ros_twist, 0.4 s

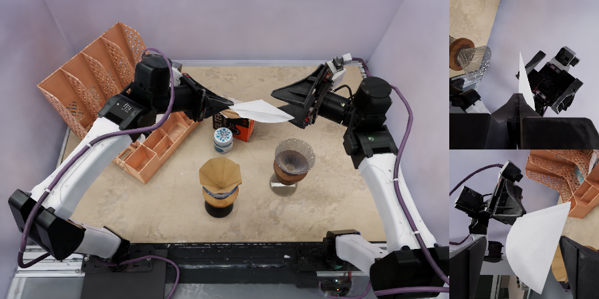R 283 -123 383, 52 85 -6, 21 -19 -96, 90. L 293 -2 365, 44 -79 -42, 38 -25 89, 0. Camera -165 6 966, 48 0 -88, 0 -100 0

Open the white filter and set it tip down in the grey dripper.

right_twist: {linear: {x: 0.064, y: -0.023, z: -0.002}, angular: {x: -0.03, y: 0.06, z: -0.14}}
right_gripper: {position: 0.091}
left_twist: {linear: {x: 0.010, y: -0.033, z: 0.013}, angular: {x: 0.32, y: 0.63, z: 0.29}}
left_gripper: {position: 0.000}
